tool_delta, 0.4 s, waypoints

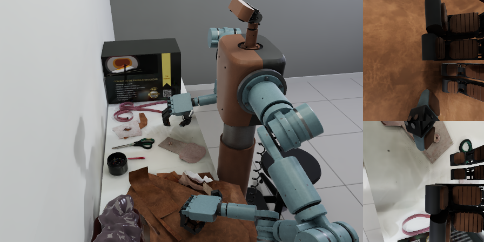R -31 839 1207, 6 96 26, 95 2 -31, 48, tips -73 -71 110, -82 -129 117, -60 -142 115, -14 -81 61, 5 -92 53. L 58 911 677, 10 98 -17, -99 10 -2, 21, tips -71 83 100, -71 113 107, -48 122 106, -12 83 62, 8 92 53. Camera 943, 0 56 83, 100 0 0

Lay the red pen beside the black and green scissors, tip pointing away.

R497499497500500500502t500500500i500501500m500501500r500500500l500500500 L499495501501500501498t500500500i500499500m500500500r500500499l500500500
